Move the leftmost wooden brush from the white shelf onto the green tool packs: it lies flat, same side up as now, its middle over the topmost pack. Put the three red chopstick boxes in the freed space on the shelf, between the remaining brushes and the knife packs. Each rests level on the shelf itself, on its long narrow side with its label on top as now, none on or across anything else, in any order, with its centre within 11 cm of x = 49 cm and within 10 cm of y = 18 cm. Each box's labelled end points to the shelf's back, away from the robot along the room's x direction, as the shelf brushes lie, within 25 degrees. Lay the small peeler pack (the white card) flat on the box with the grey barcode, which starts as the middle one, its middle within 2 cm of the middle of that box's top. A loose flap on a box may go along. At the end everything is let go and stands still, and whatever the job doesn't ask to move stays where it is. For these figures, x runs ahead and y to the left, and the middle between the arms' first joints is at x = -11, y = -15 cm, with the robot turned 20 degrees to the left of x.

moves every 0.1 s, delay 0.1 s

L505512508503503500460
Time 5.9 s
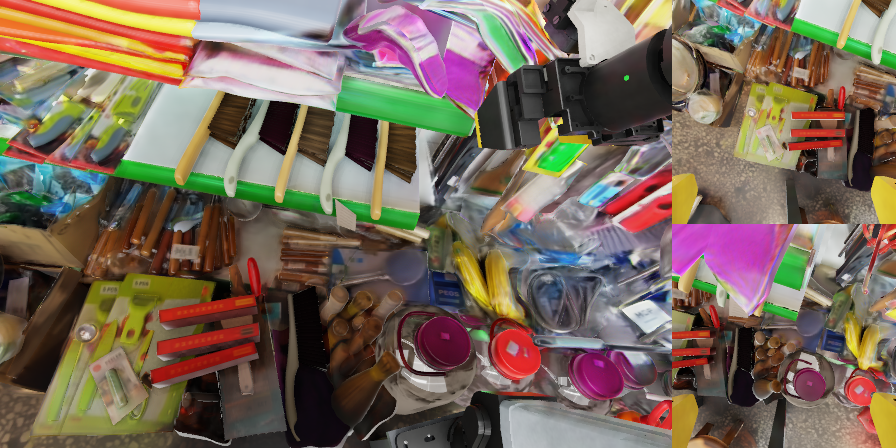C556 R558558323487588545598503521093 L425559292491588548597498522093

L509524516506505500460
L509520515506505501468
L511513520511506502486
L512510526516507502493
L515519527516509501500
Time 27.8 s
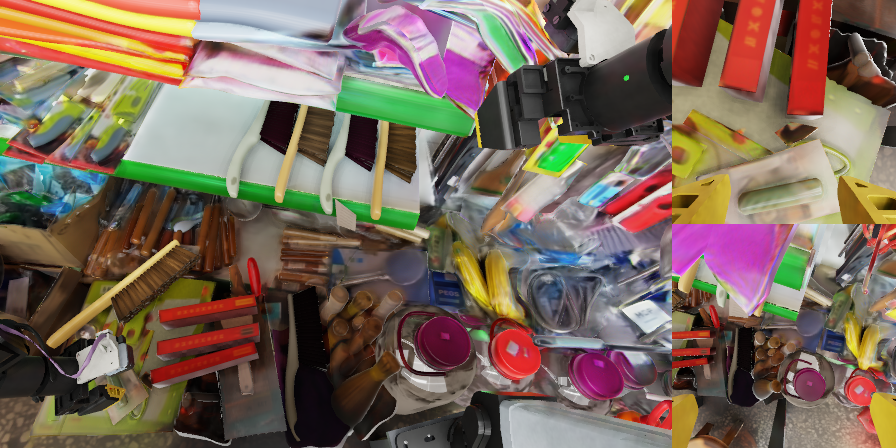C556 R558558323487588545598503521093 L422688280548586517539496408055

L502494500501506510500
L504495499500506509500
L501495500501504508500
L499494502501503508500
L498494502501503507500
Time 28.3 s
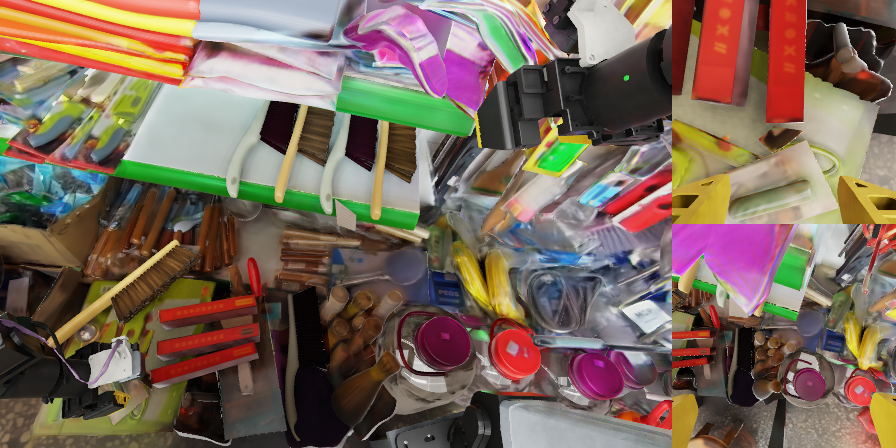C556 R558558323487588545598503521093 L426688278543590512533496406055

L499494503501503507500
L500494502501503507500
L498493502501502506500
L496493504501500505500
L493494506502499505500
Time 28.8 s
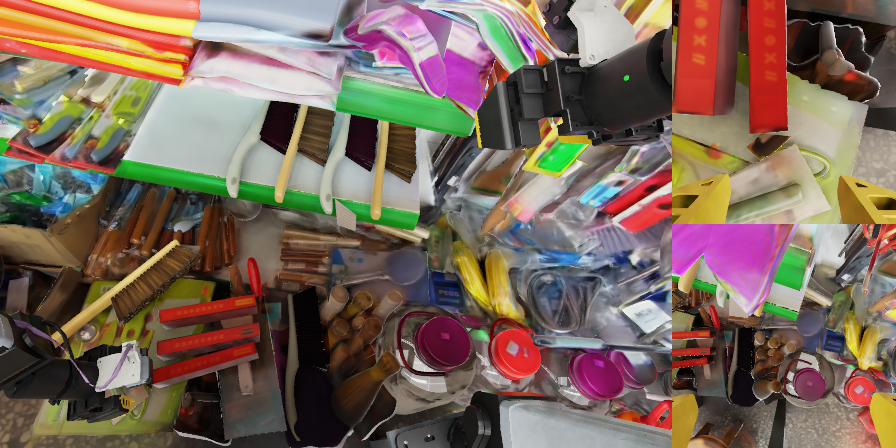C556 R558558323487588545598503521093 L428688276540591508528496404055

L493494506502499504500
L494493506502499504500
L495493505502499504500
L495494505502499503500
L497497503
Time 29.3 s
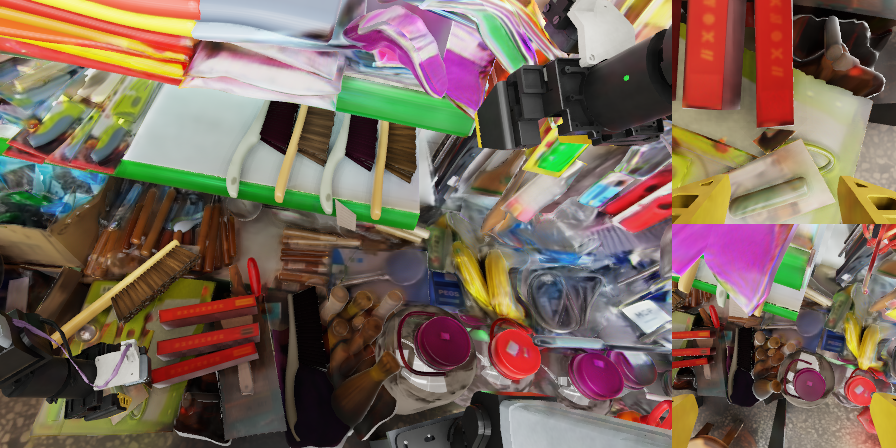C556 R558558323487588545598503521093 L427686278537592510529499404055

hold
hold
hold
hold
L506512501499500502523
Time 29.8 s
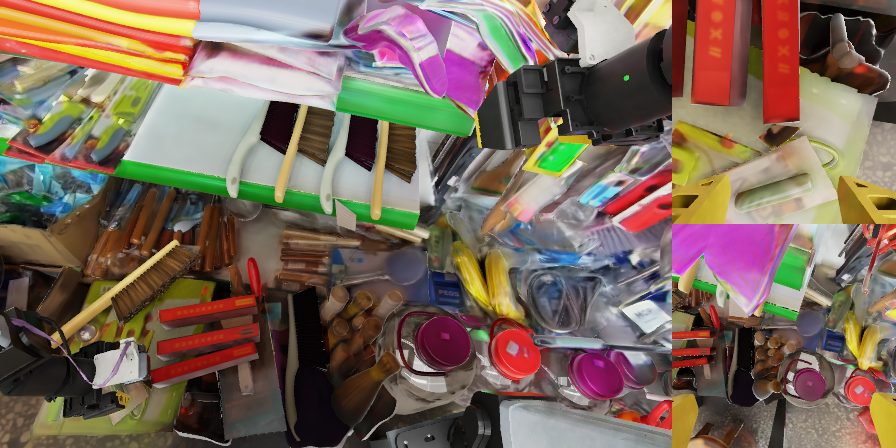C556 R558558323487588545598503521093 L427686278537592510529499404055

L511524502499499505523
L514536501498499504511
L515543495497498502500
L508533494497498501500
L506526502
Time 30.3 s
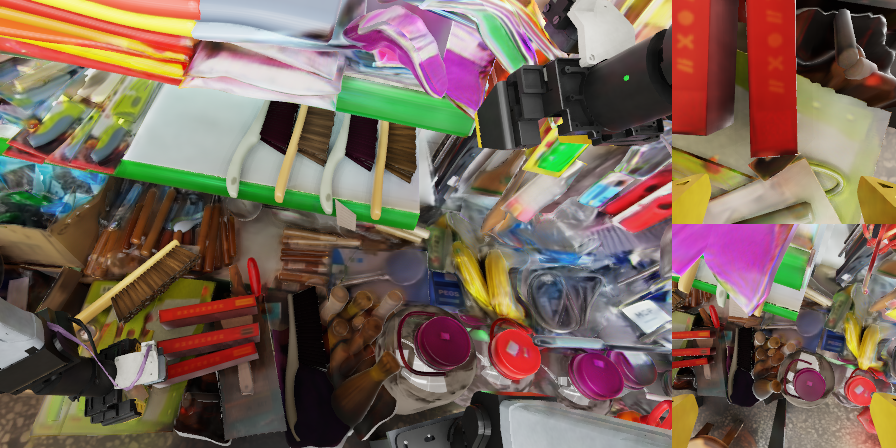C556 R558558323487588545598503521093 L432696277534594508529497404078

L506523509
L508520505
L513518500
L513514500
L514514501
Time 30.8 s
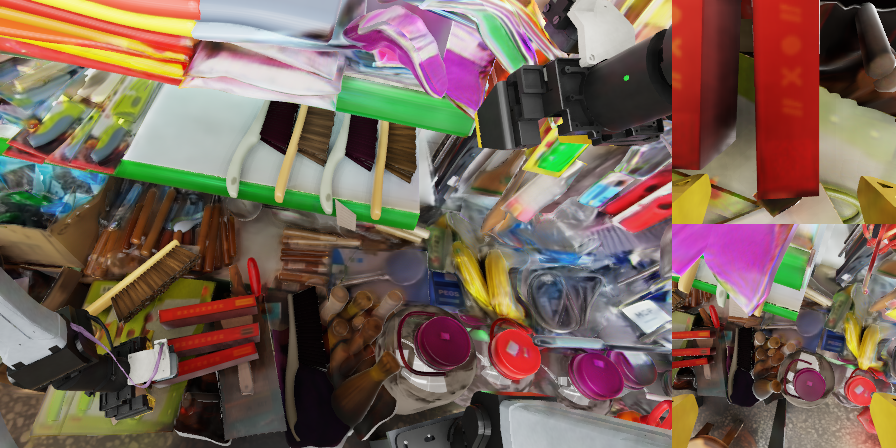C556 R558558323487588545598503521093 L434700281531595510529500404078

L511513499
L510512498500498494500
L511511497501499490500
L512510497501499489500
L515507496503499482500
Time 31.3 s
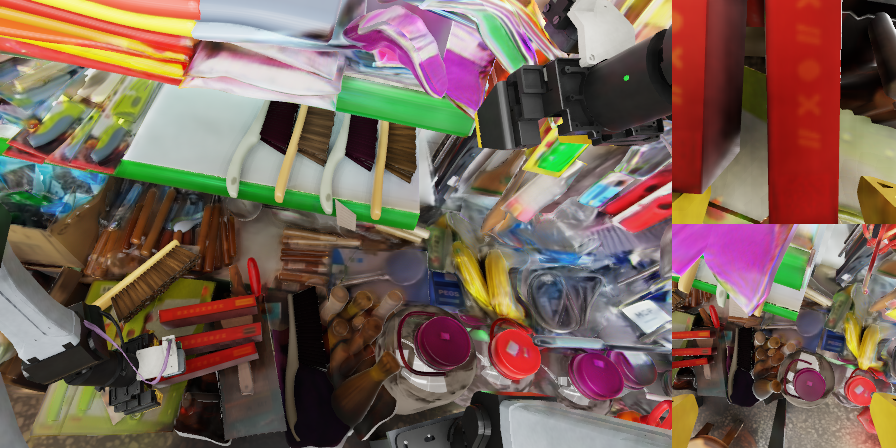C556 R558558323487588545598503521093 L435701284532594511529501404078

L518506494504500476500
L520504492505501471500
L523502489505502469500
L525500486503502474500
L525499485501502481500
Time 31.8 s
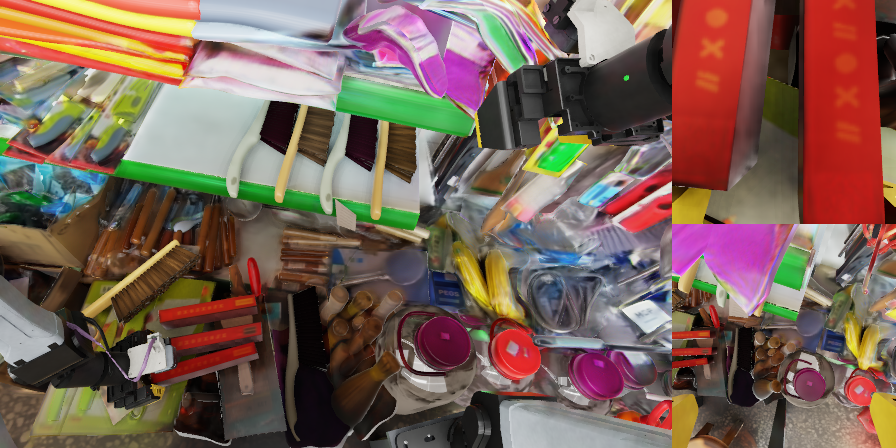C556 R558558323487588545598503521093 L434703287549585519531503405078

L523499485499502486500
L520499486498501488500
L519500486498501489500
L518501486498500490500
L515501488498500491500
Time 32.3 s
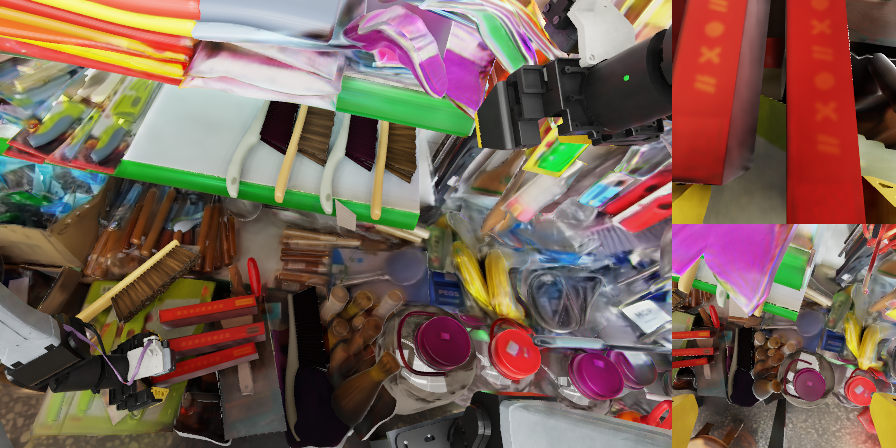C556 R558558323487588545598503521093 L437703285556581519529502404078

L509500493499500494500
L503499497499500497500
hold
hold
hold
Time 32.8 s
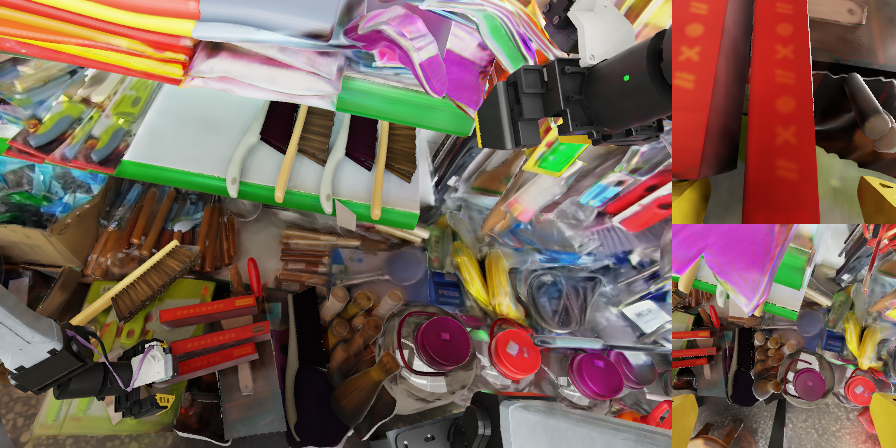C556 R558558323487588545598503521093 L441703283562577517529498404078

L498501501
L498501501
hold
L499500501500499501460
L499501500500499501460
L499501501501500501460
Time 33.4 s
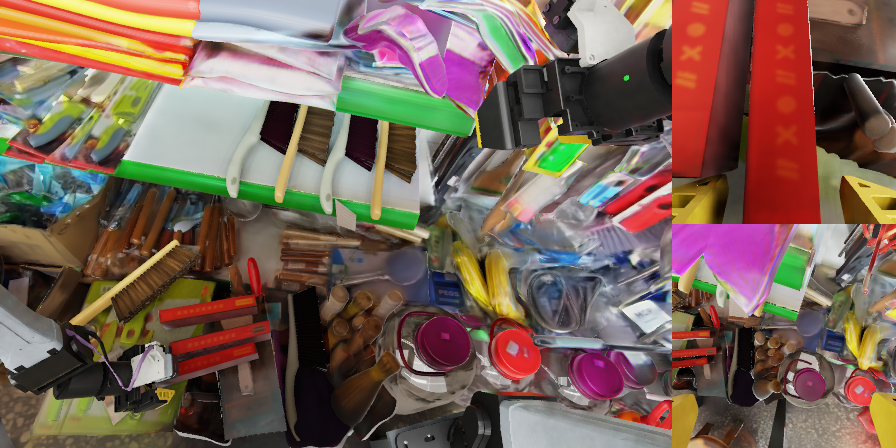C556 R558558323487588545598503521093 L440703283562577517529498404048

L498501502501500501461
L498501502501499501472
L498501502501500501479
L498501502501500501479
L498501502501500501479
L498501502
L498501502
L498501502
L498501502
L498486502
L499472501
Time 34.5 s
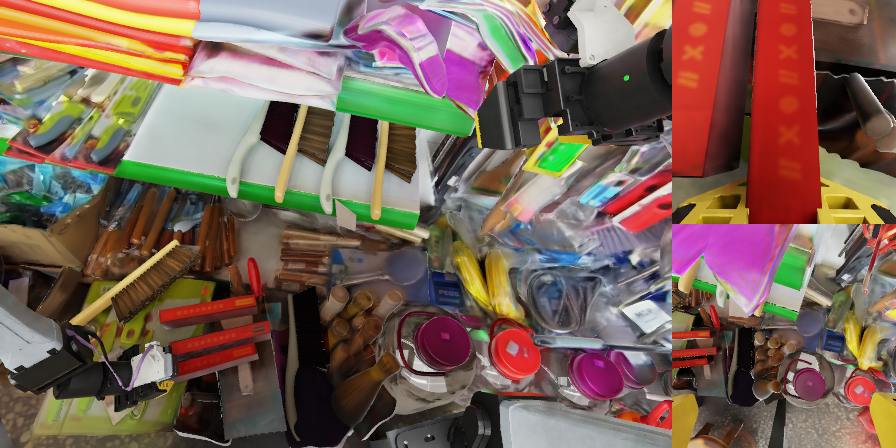C556 R558558323487588545598503521093 L440703283562577518529499404021

L499453501
L497438504
L493431509500495500490
L494429507499490498490
L495433503497484495490
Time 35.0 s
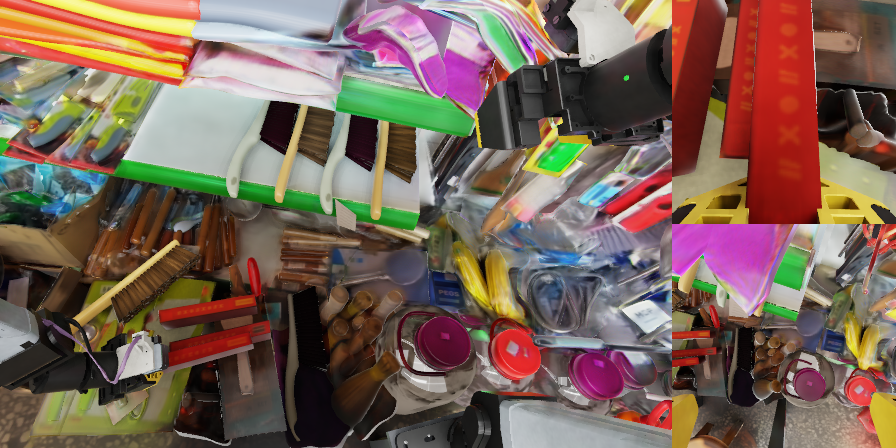C556 R558558323487588545598503521093 L438686285557579523531505405021

L496437503497479492490
L495442506498476491490
L495444510500474490490
L494444512501474490490
L493444515502474490490
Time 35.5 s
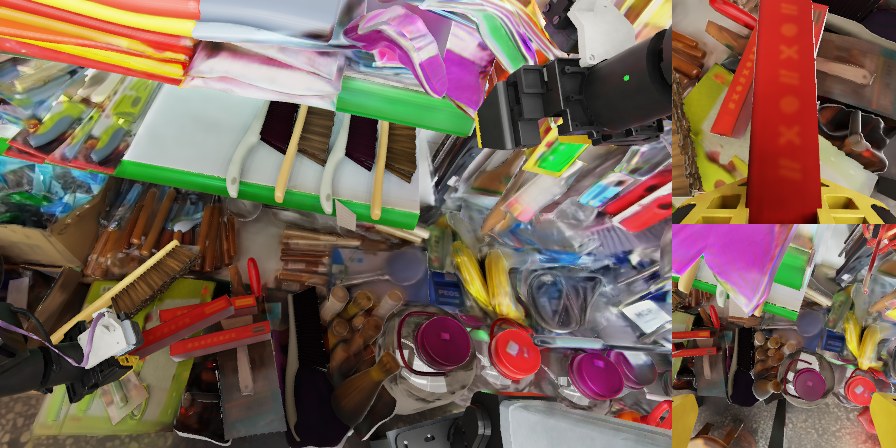C556 R558558323487588545598503521093 L432664287549578539557505418021

L492444516503473490490
L493445515503473490490
L492446515503473490490
L491446516504474491490
L489445516505474491490
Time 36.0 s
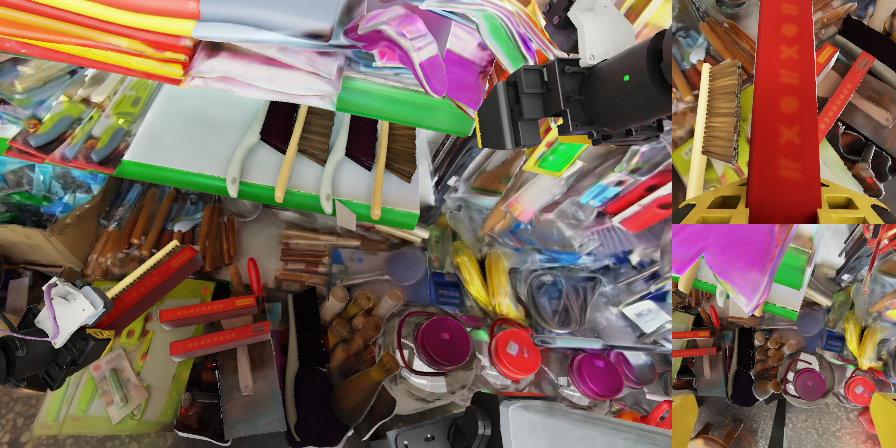C556 R558558323487588545598503521093 L426647292537575554579505439021

L489446515505474491490
L488447515504473492490
L487448515504473493490
L486449514503473495490
L484449515503473496490
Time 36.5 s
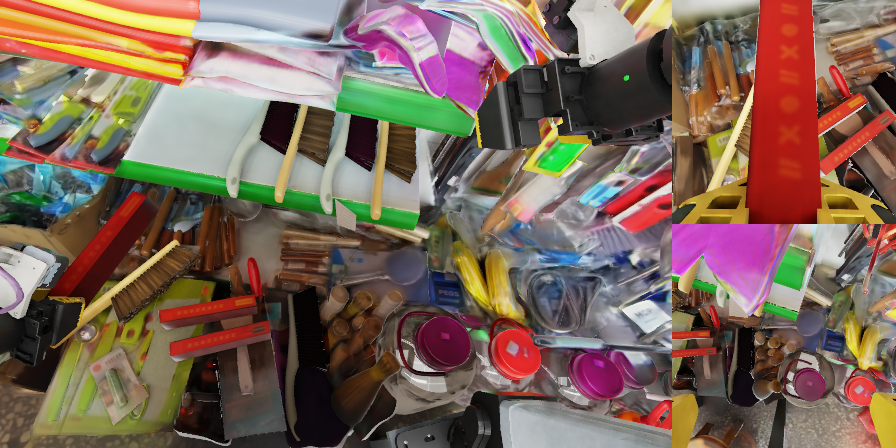C556 R558558323487588545598503521093 L421629296522570567595501468021

L489462513503481498490
L490472512503488500490
L491479511504494502490
L492480512505497504490
L492478513506499506490
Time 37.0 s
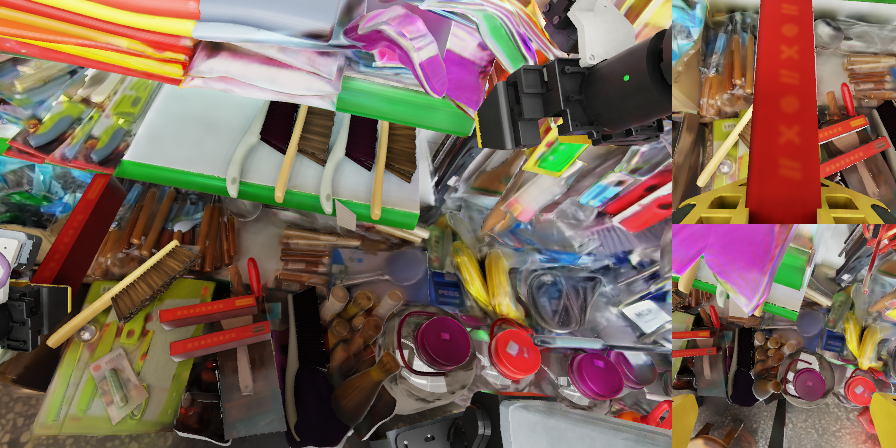C556 R558558323487588545598503521093 L419623297514572568599493488021

L492478514507499507490
L493479513507500507490
L495484509506500505490
L495491507504500504490
L496495505503500503490
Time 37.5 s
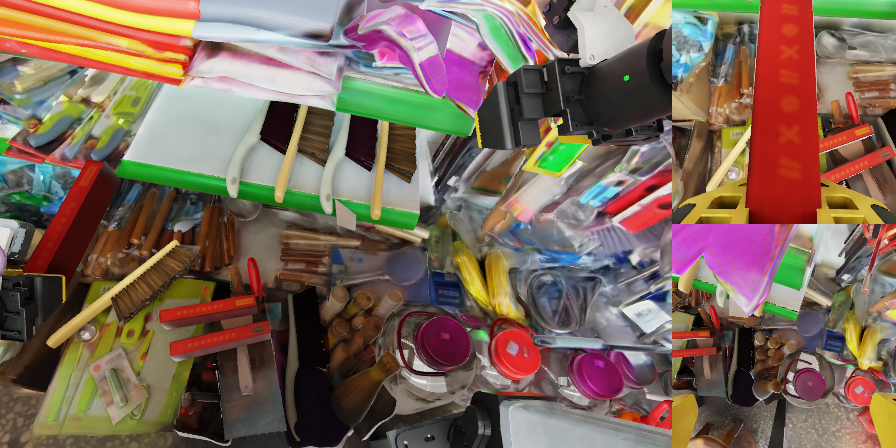C556 R558558323487588545598503521093 L418619299511570571599496488021

L497497504502500502490
L498498503
L499498502
hold
hold
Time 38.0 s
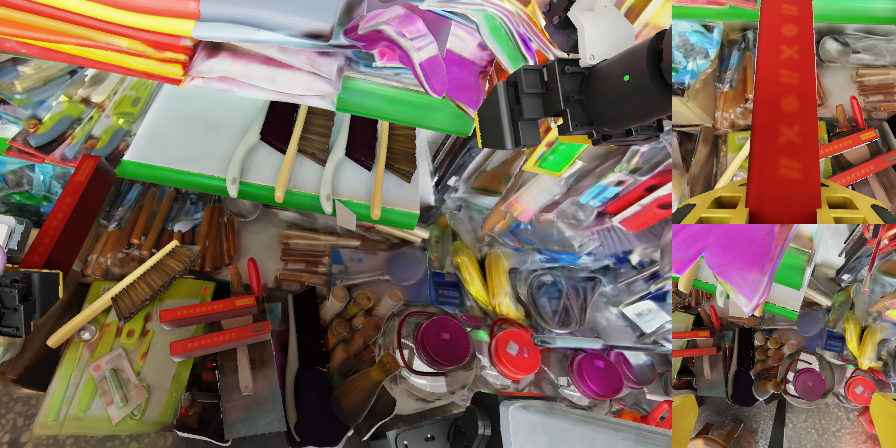C556 R558558323487588545598503521093 L417618300509568572599499488021

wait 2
L502501514
L504502528
L505503540501499500490
L503507543
L500508542500495499490
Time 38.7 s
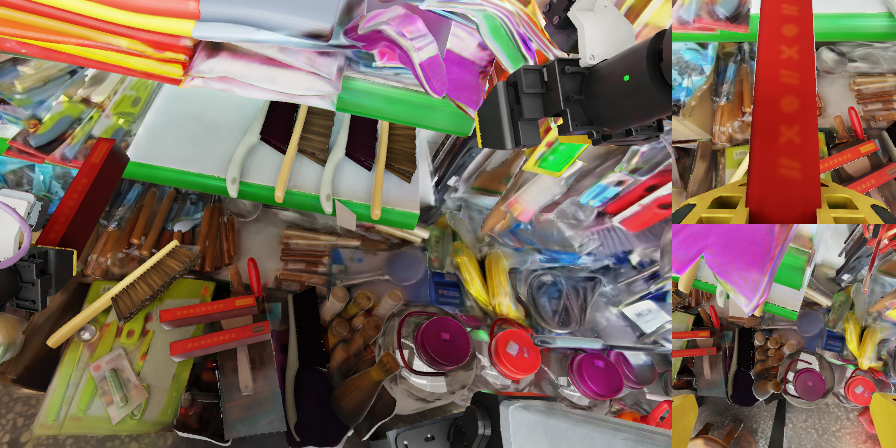C556 R558558323487588545598503521093 L420617309511567573599500485021

L498507543501495499490
L497506544501495500490
L498507544501495500490
L499508544501495500490
L499510544500495500490
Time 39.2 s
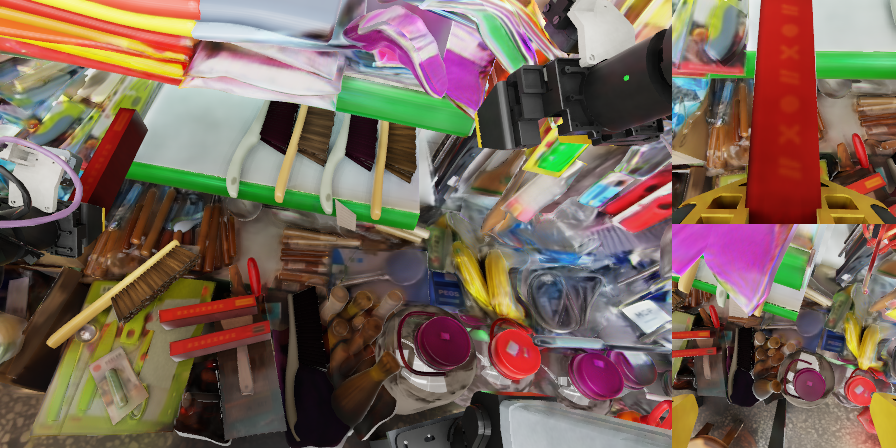C556 R558558323487588545598503521093 L422618327511566574599499487021

L498511539500495500490
L498512540499496501490
L498514540499496501490
L498514536499496501490
L499517535498496500490
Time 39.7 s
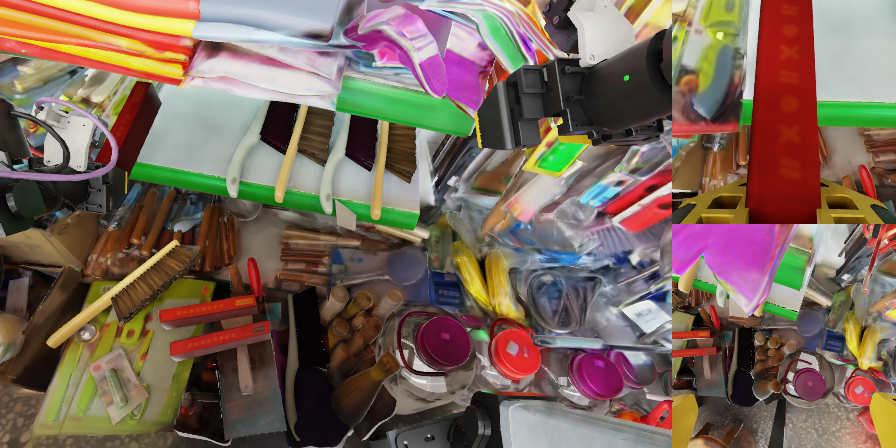C556 R558558323487588545598503521093 L424618345510565576599499488021

L499518534498497500490
L498518532498497501490
L499521525497497501490
L499524519496497500490
L498526515496497500490
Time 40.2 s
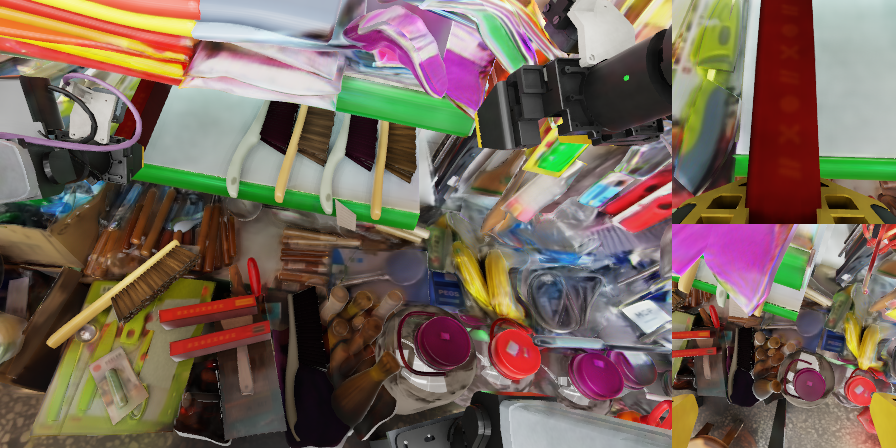C556 R558558323487588545598503521093 L425620359509563577599500488021

L497525512495497500490
L496522505495497500490
L496521504496497501490
L497523502496498501490
L497525503495498501490
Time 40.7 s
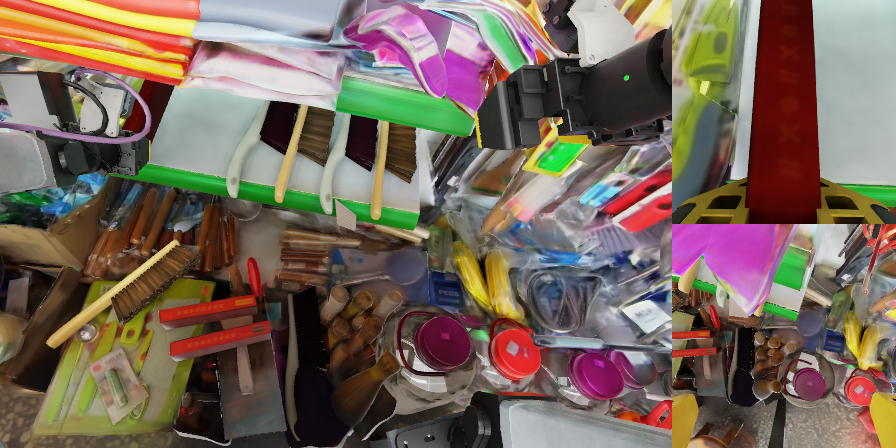C556 R558558323487588545598503521093 L426622364509563577599499489021

L497526505496498501490
L497524505496498501490
L497522505496498501490
L497520503497498501490
L496518500497498501490
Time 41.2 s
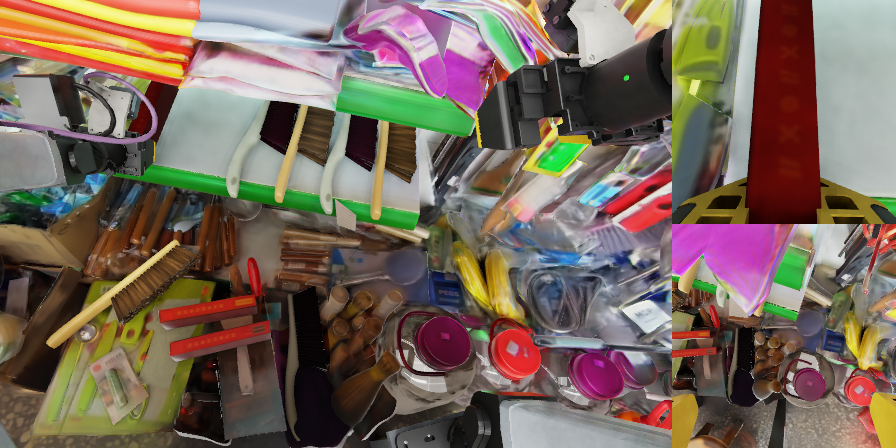C556 R558558323487588545598503521093 L426625366509564576599499489021

L496518498496498500490
L496518498496498500490
L496518498497498501490
L496519497496498501490
L496517497497498501490
L497511498
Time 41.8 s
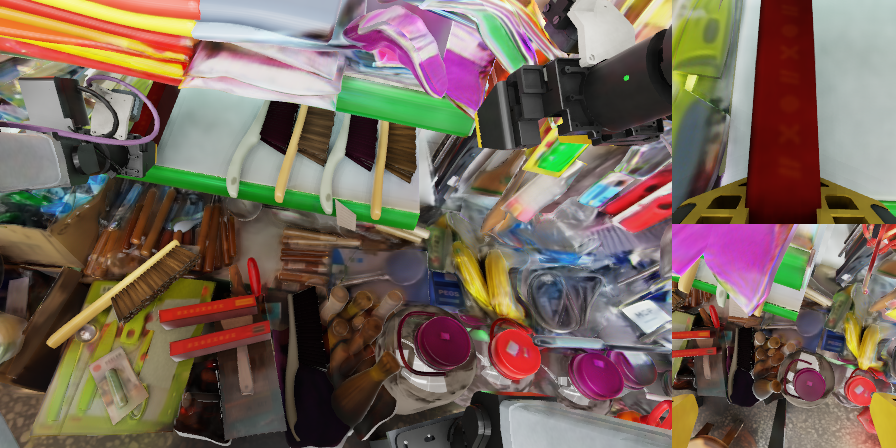C556 R558558323487588545598503521093 L426628366508566575600499490021

L498503499
hold
hold
hold
hold
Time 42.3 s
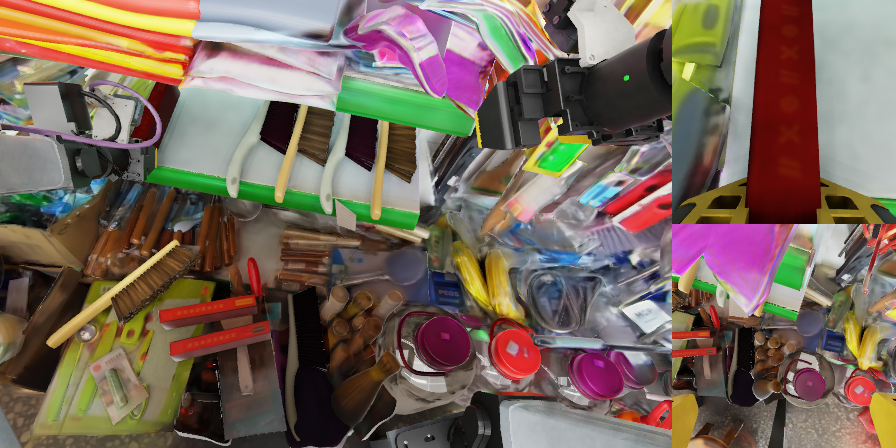C556 R558558323487588545598503521093 L425629366507566575600500491021

hold
hold
L500502499
L500502498
L500502498
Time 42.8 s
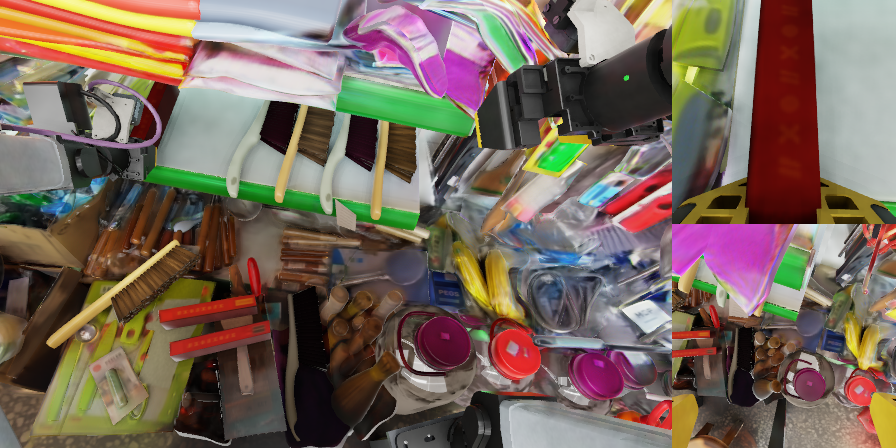C556 R558558323487588545598503521093 L425629366507566575600500491021

L500502498499500499524
L501501499499500499524
L501501499499500499519
L502504497
L501504496497500499500
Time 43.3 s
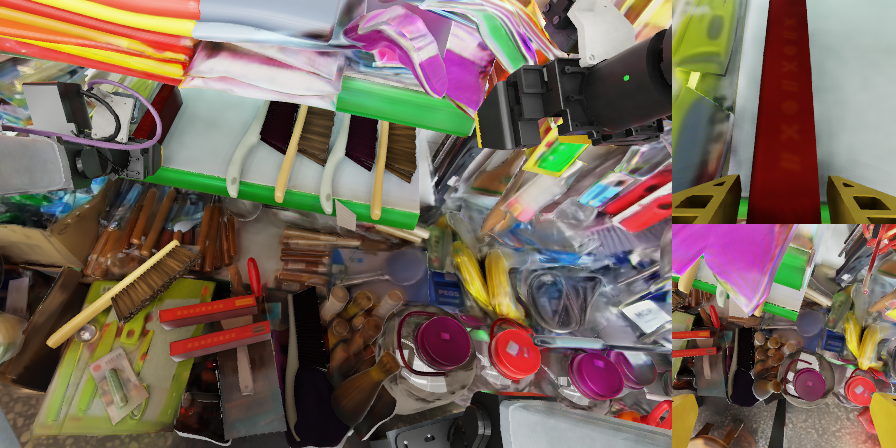C556 R558558323487588545598503521093 L425628367506564576600501491043

L502504496
L502504496
L501504496
L499494486
L498483476
L498479464
L494471459
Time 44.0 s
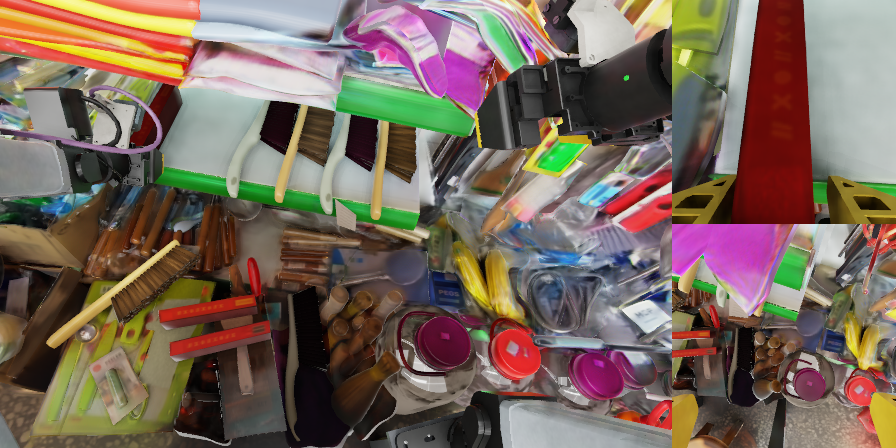C556 R558558323487588545598503521093 L426630362507568573600499491043

L491472460503501501500
L491482459503502501500
L493489459503503501500
L494493458504503501500
L495489473506503502500
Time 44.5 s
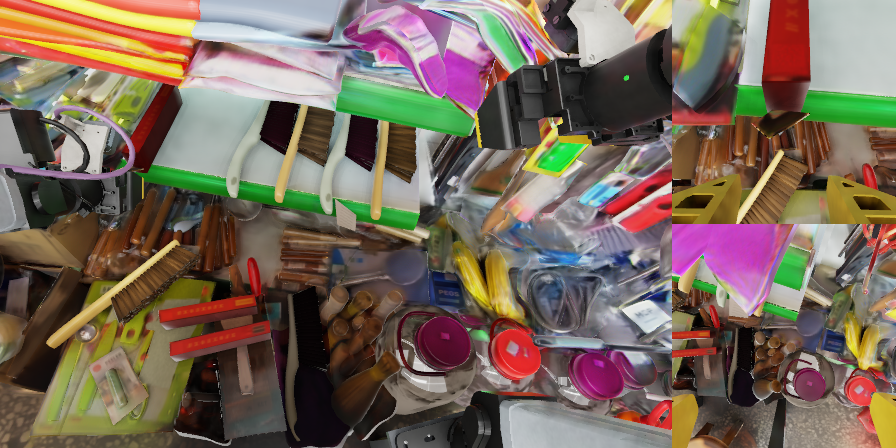C556 R558558323487588545598503521093 L423627343507570571600497494043

L495489477508504503500
L495492477508506504500
L494499469507506503500
L495496478507506503500
L497502483507511504500
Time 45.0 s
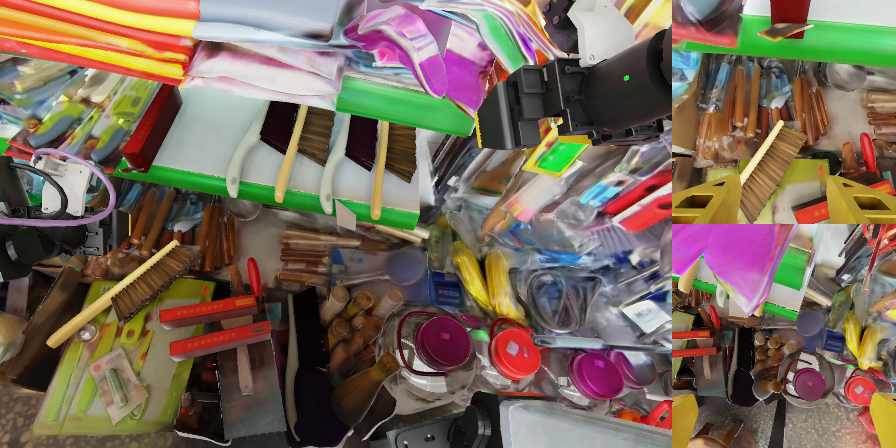C556 R558558323487588545598503521093 L422631329508571570600495493043

L499508486507517505500
L500512486506519505500
L502524485503523505500
L507535486501527505500
L508541486500530504500
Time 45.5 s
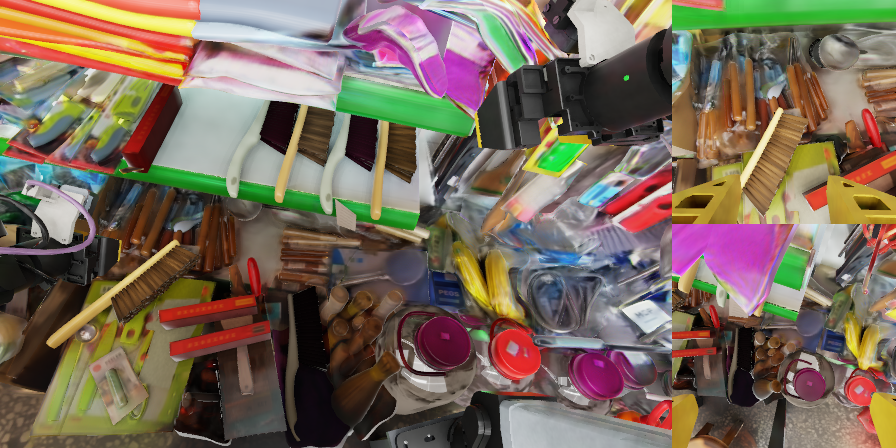C556 R558558323487588545598503521093 L420637322517570569597499478043

L508538490500532504500
L507534493501532504500
L508534492500533504500
L511538487498532502500
L512540483496532501500
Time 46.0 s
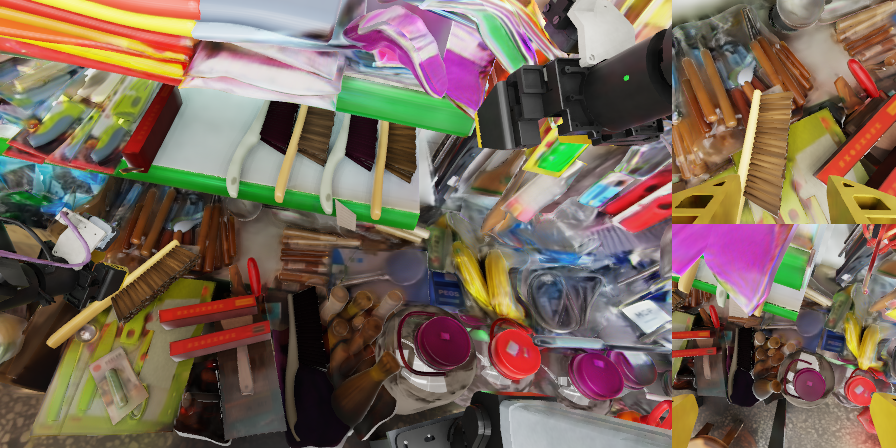C556 R558558323487588545598503521093 L420653320533574558584505446043

L513540480496532501500
L514540478495531500500
L514540477494531499500
L514541476493530499500
L514538475493529498500
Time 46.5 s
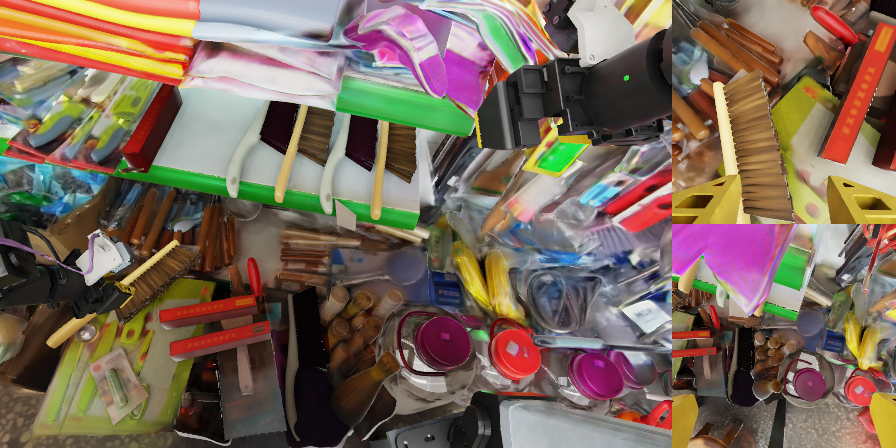C556 R558558323487588545598503521093 L420669319546579541560507420043

L514534473492526498500
L514529473491522498500
L514520475492516498500
L513517476492514498500
L513516477492512497500
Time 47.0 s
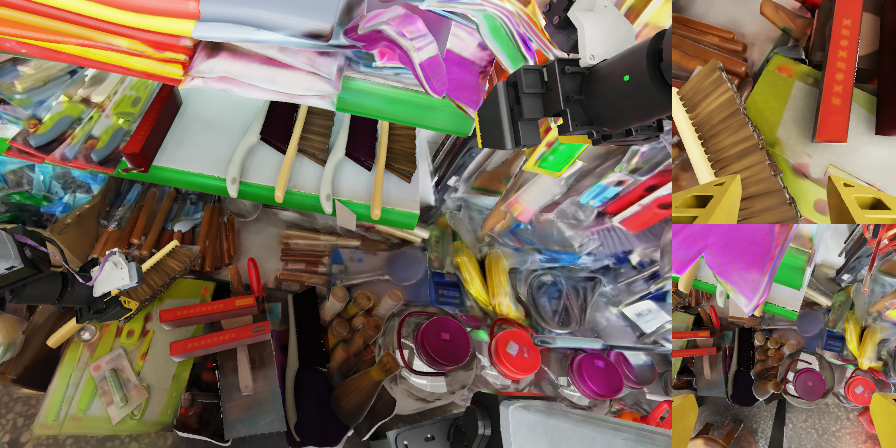C556 R558558323487588545598503521093 L420679317551581527538507408043

L513517479492512497500
L514516478491511497500
L515514478491510496500
L515513478491510496500
L514513478491510496500
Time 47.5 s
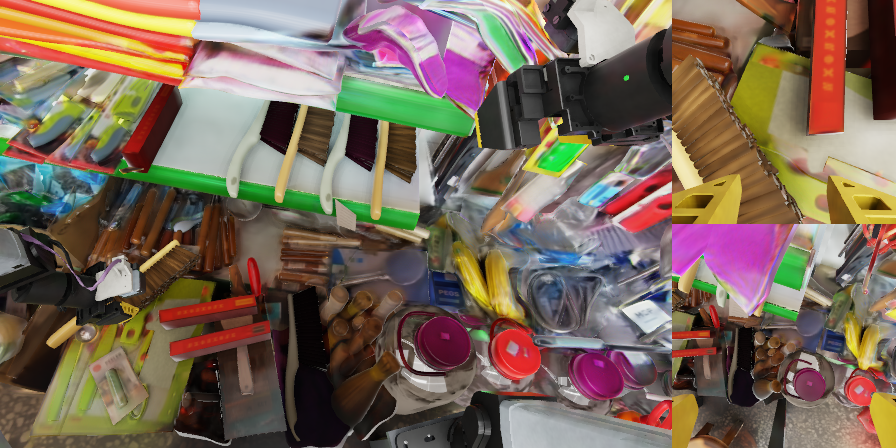C556 R558558323487588545598503521093 L420683316552583521528507404043

L515512478491509496500
L515509479491507496500
L515506479491505495500
L514505480492504495500
L514505481492503495500
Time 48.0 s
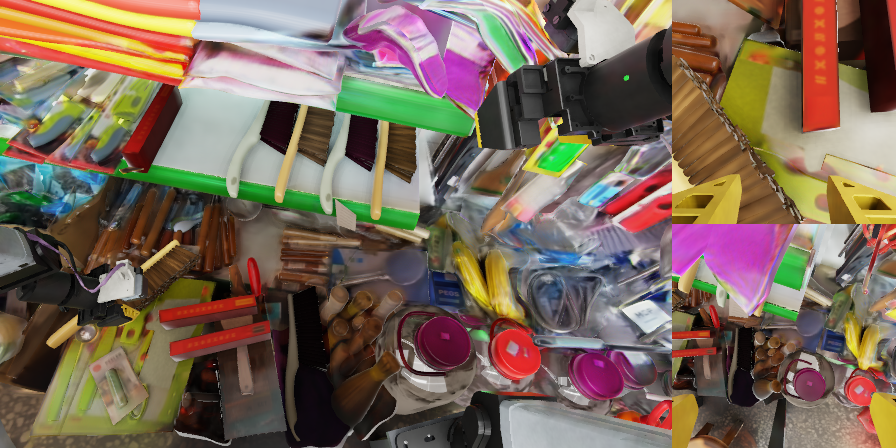C556 R558558323487588545598503521093 L420686315552584518523506403043

L514505481492503495500
L513504482492503495500
L510501487494502496500
L506499492496501498500
L502498496
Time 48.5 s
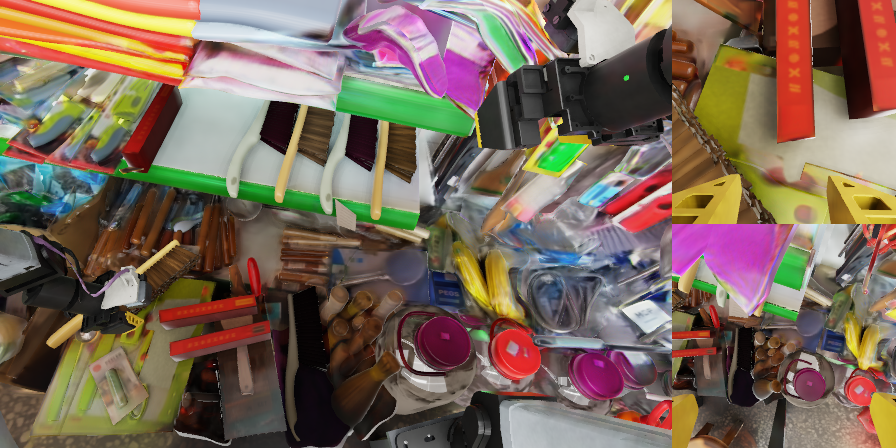C556 R558558323487588545598503521093 L423687311555582511520499402043

L501499498
hold
hold
hold
L508505502501499496510
L516510503502499491510
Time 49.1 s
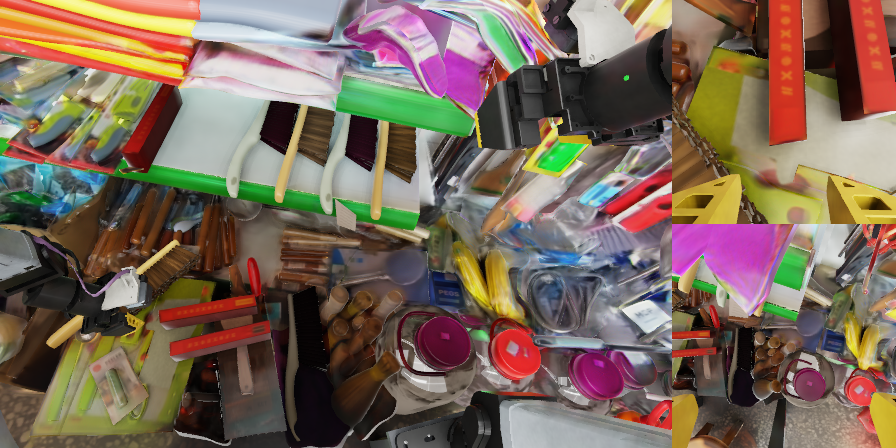C556 R558558323487588545598503521093 L424687310556582510520498402048

L523518505503499488506
L528522507504498486500
L522514507504498489500
L516513510505497492500
L509512514506497495500
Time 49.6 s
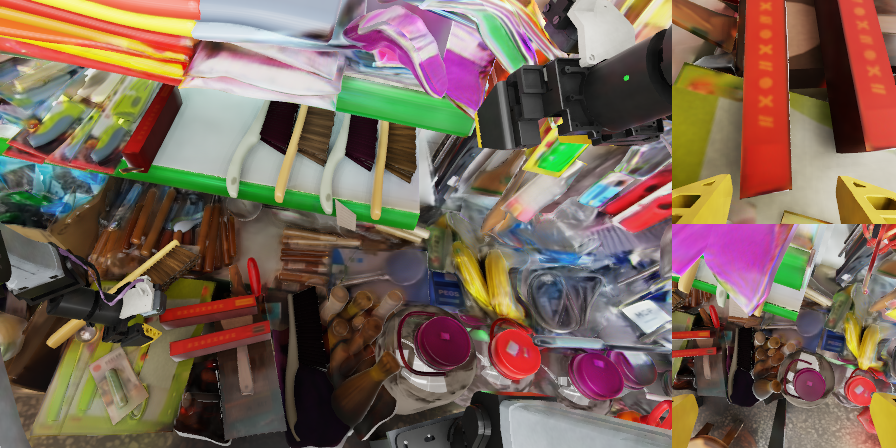C556 R558558323487588545598503521093 L432695309565576507518494402054

L507515515507497497500
L506511512505497498500
L506509511505497498500
L504508512505496498500
L504509512505496498500
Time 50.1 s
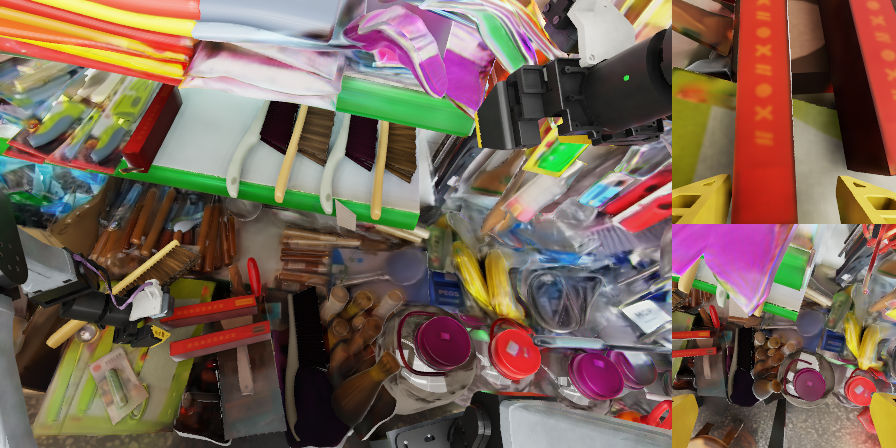C556 R558558323487588545598503521093 L434699310565576508518495402054

L504510511504496497500
L504509511504497497500
L504509512505497498500
L504507511505497498500
L503504510505497498500
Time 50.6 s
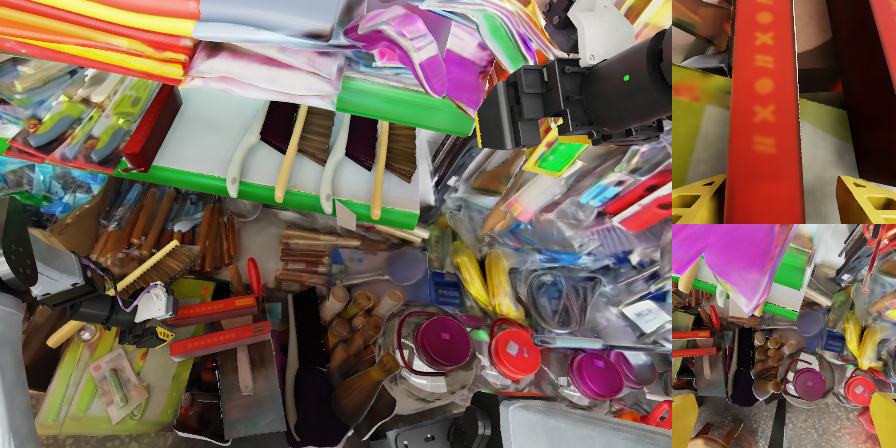C556 R558558323487588545598503521093 L435703310565576509518496402054

L502502510504497497500
L501501510504496497500
L501500510504496497500
L502500508504497497500
L501500506503497498500
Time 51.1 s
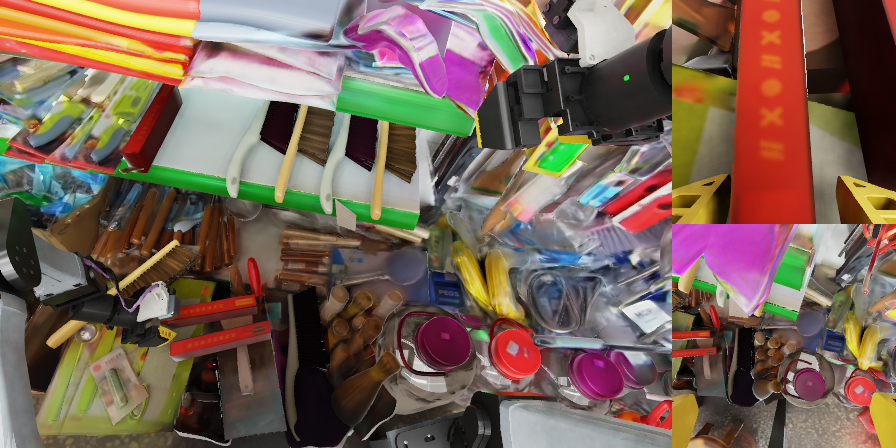C556 R558558323487588545598503521093 L435703311565575510519497402054

L501500504502498499500
L500500503
hold
hold
L501501498
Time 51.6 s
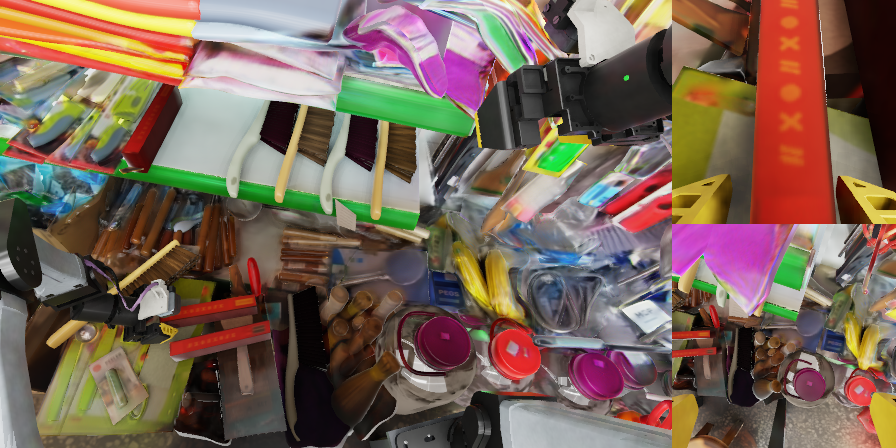C556 R558558323487588545598503521093 L435703313566574514521499402054

L501500498
L501500498
L501500497
L501500498
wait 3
L500500500500500500460
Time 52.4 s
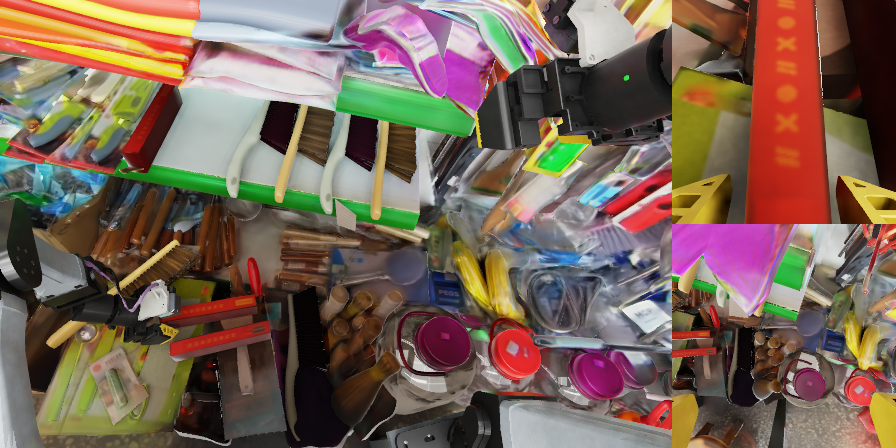C556 R558558323487588545598503521093 L436704313566574513521499402054

L500500500500500500460
L500500500500500500466
L500500500500500500477
L500500500500500500478
L500500500500500500478
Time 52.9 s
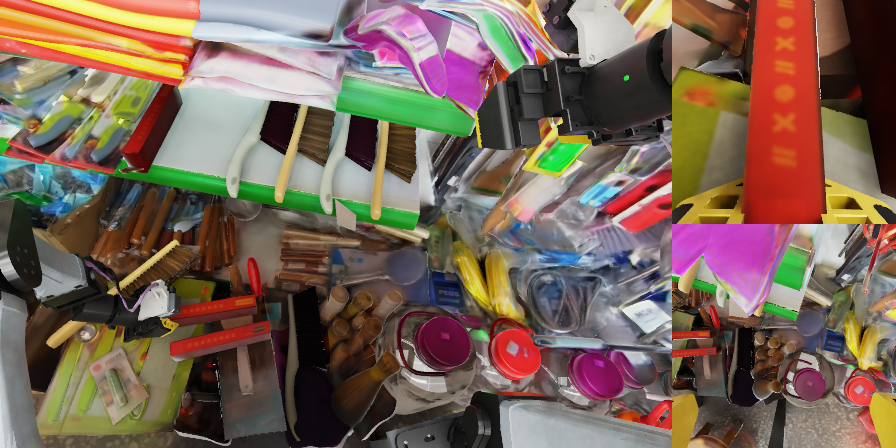C556 R558558323487588545598503521093 L436704313566574513521499402023

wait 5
L497486505
L494472511
L493452513
L491432516
L492417516502494500490
L495412513503489500490
L501420502502481498490
L502431501503476498490
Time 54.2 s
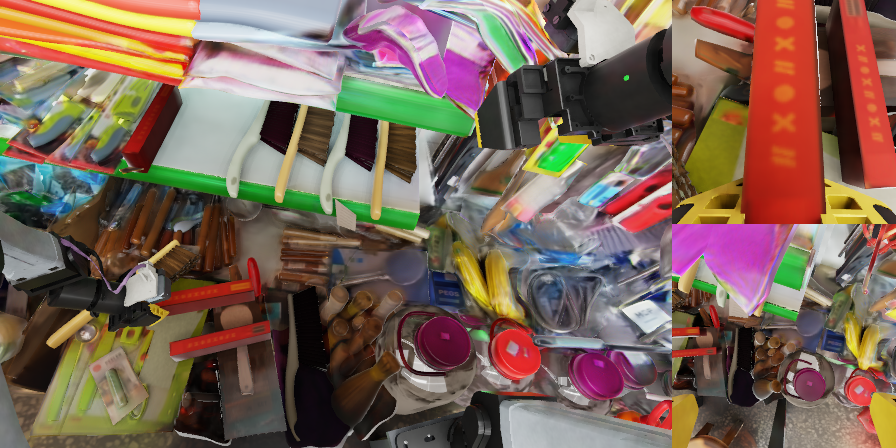C556 R558558323487588545598503521093 L436682312565575515526497404023

L502439504506473498490
L499441510508471499490
L497440515511470499490
L495439517512470500490
L496438517513470500490
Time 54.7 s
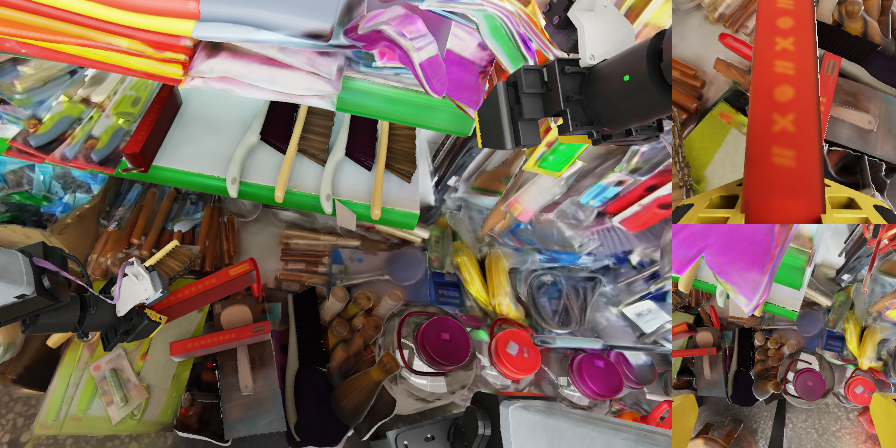C556 R558558323487588545598503521093 L441663303558576531555492417023

L496438516513470500490
L496439515512470500490
L495440514511470501490
L494440513511470503490
L493440512511469503490
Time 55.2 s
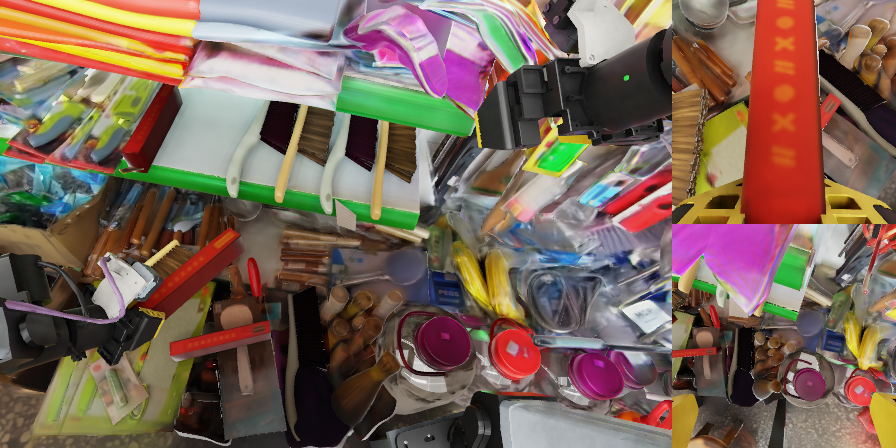C556 R558558323487588545598503521093 L445645298544574551580492441023

L493441510511469503490
L492441508510468503490
L492443504508467502490
L493445499506466501490
L490462500504473500490
